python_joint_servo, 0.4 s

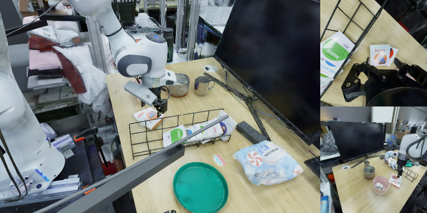R joints 15 12 -6 -145 16 154 -31, 443 71 71, -6 8 -99, -42 90 10, 88. Camera 202 -527 667, 33 68 -66, 90 -43 0
arm.servo_j([0.260, 0.213, -0.106, -2.527, 0.285, 2.694, -0.550])
arm.gripper.move(0.088)

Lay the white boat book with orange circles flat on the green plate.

arm.servo_j([0.212, 0.356, -0.041, -2.490, 0.384, 2.808, -0.666])
